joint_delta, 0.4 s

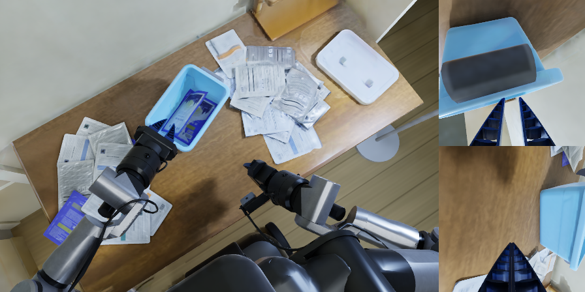R joints 33 -52 11 -142 164 -44 23, 265 -241 83, 61 21 -76, 72 24 65, 0. L joints -57 31 -61 -92 -144 -38 83, 483 -104 143, 50 -61 -62, 86 44 26, 21. Camera 191 -97 1009, 18 -11 -98, -53 -85 0

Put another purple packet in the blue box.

L511593543349528426450509
